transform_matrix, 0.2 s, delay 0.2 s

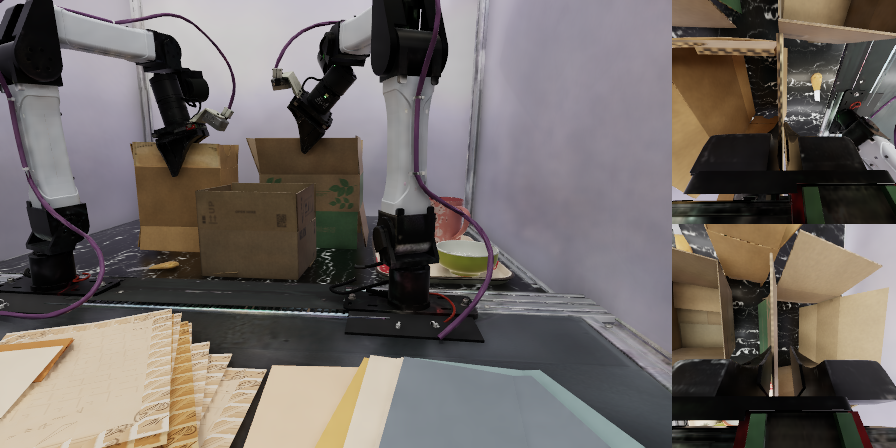R 335 -76 256, 27 68 -68, 93 0 37, 26. L 240 196 197, 0 -26 -96, -100 -3 0, 2. Camera -557 -257 250, 97 12 -20, 12 -99 0
right matrix: -0.255 0.928 0.271 0.335 0.731 0.002 0.682 -0.076 0.633 0.372 -0.679 0.256; gripper: 0.026
left matrix: 0.032 -0.999 0.005 0.240 -0.964 -0.032 -0.263 0.196 0.263 0.004 -0.965 0.197; gripper: 0.002

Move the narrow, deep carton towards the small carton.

right matrix: -0.254 0.928 0.272 0.335 0.730 0.000 0.683 -0.076 0.634 0.373 -0.678 0.256
left matrix: 0.030 -0.999 0.013 0.234 -0.962 -0.032 -0.270 0.200 0.270 -0.005 -0.963 0.186; gripper: 0.000
